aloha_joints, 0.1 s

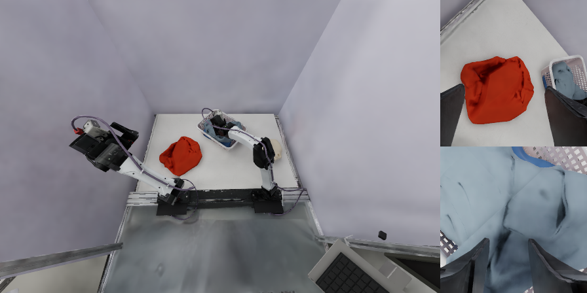R joints 42 119 102 -31 30 12, 443 -13 154, 76 2 -65, 20 -96 21, 42. L joints 65 63 101 -75 42 -9, 187 430 420, 86 27 -44, 48 -71 52, 87. Camera -177 32 955, 51 -4 -86, -3 -100 3
[1.139, 1.097, 1.771, -1.307, 0.737, -0.163, 0.99, 0.731, 2.085, 1.772, -0.537, 0.520, 0.216, 0.48]

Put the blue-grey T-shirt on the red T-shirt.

[1.139, 1.097, 1.771, -1.307, 0.737, -0.163, 0.99, 0.735, 2.076, 1.720, -0.483, 0.522, 0.221, 0.48]
